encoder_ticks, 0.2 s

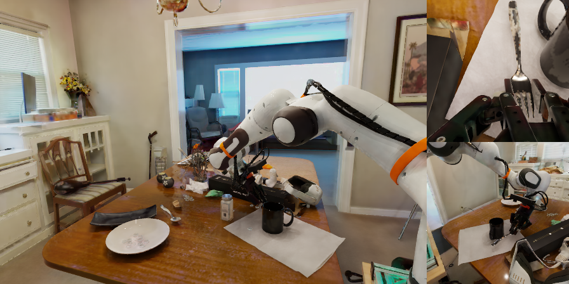R joints -19 56 -17 -70 -5 90 -30, 457 -372 50, -67 3 -75, 4 100 0, 27. Camera 210 561 519, 46 -87 -19, -88 -47 -1
1830,2680,1849,1246,1992,3075,1703,27

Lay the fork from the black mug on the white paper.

1827,2717,1854,1276,1993,3085,1705,0
